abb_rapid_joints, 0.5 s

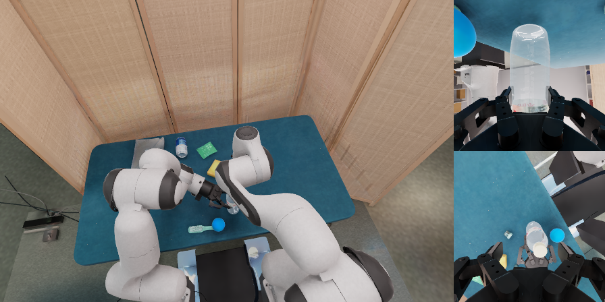R joints 2 -35 19 -149 11 115 87, 340 -111 312, 0 0 -100, -87 49 0, 85. L joints -13 24 -1 -134 -71 103 -65, 349 -56 121, -42 -85 -32, 89 -45 4, 50. Camera -155 -14 1262, 57 -4 -82, -10 -99 -2
T_ROB_R: MoveAbsJ [1.9,-34.7,18.6,-148.7,11.4,115.1,86.9], vmax, fine, tool0;
T_ROB_R: g_MoveTo 84.9;
T_ROB_L: MoveAbsJ [-13.1,24.2,-0.5,-133.5,-71.1,102.6,-64.7], vmax, fine, tool0;
T_ROB_L: g_MoveTo 49.6;

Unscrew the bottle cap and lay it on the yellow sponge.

T_ROB_R: MoveAbsJ [-0.5,-26.6,26.7,-148.3,14.2,123.3,105.9], vmax, fine, tool0;
T_ROB_L: MoveAbsJ [-13.1,28.5,-0.8,-130.7,-72.2,102.1,-66.1], vmax, fine, tool0;
T_ROB_L: g_MoveTo 10.5;
